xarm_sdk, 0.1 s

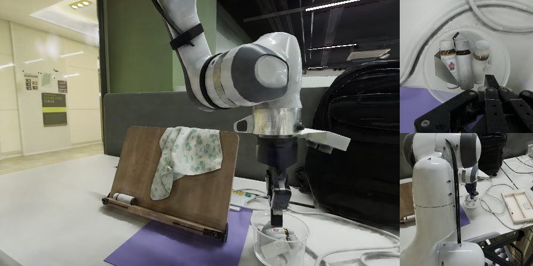R 497 -293 99, -3 -6 -100, -96 -28 4, 0. Camera 82 -327 316, 89 44 -12, 45 -89 1
arm.set_servo_cartesian([496.6, -292.7, 99.0, 177.5, -2.8, -73.8])
arm.set_gripper_position(0)

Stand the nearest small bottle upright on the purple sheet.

arm.set_servo_cartesian([498.2, -295.5, 96.8, 177.3, -2.9, -73.9])
arm.set_gripper_position(4)
